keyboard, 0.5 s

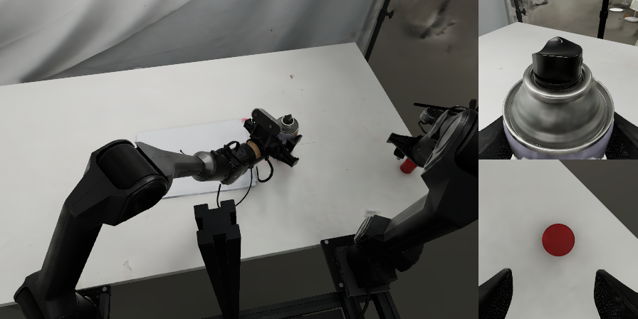R 436 636 406, 22 93 30, 81 -1 -58, 60. L 127 620 486, 70 29 65, 68 1 -73, 60. Camera 717, 0 84 54, 100 0 0

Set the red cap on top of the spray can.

R> w1 L> d1 r4 w1 x42
